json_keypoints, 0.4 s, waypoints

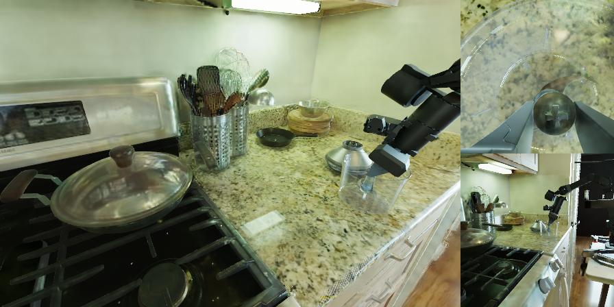R 423 -1 90, 37 11 -92, 27 -96 0, 24. Camera 206 500 352, 79 -42 -44, -48 -88 -1
{"arm": {"points": [378.3, -13.6, 200.5, 417.1, 20.4, 89.9, 428.8, -22.0, 89.8]}}

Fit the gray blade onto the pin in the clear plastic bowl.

{"arm": {"points": [378.7, -12.7, 192.6, 418.2, 17.7, 81.8, 428.2, -19.1, 81.8]}}
